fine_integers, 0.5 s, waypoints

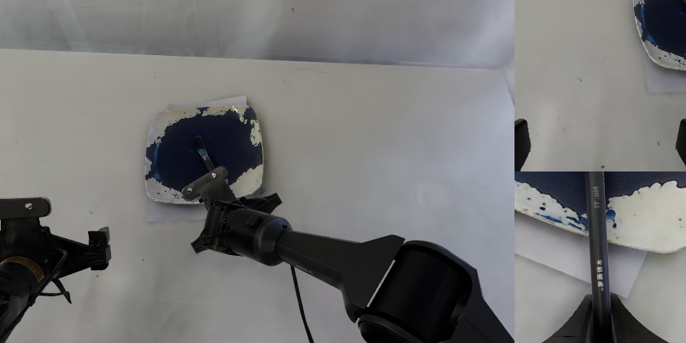R 334 48 24, 47 -2 -88, 47 -84 27, 8. L 240 294 138, 70 5 -71, 7 -100 0, 99. Camera -5 0 711, 55 3 -84, 5 -100 0
33368,4805,2417,27850,8157,6877,807,23989,29418,13801,-28775,-1042,-11743,9887

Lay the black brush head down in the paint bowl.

34578,3452,4396,27595,9825,7046,0,23990,29425,13803,-28774,-1040,-11742,9980
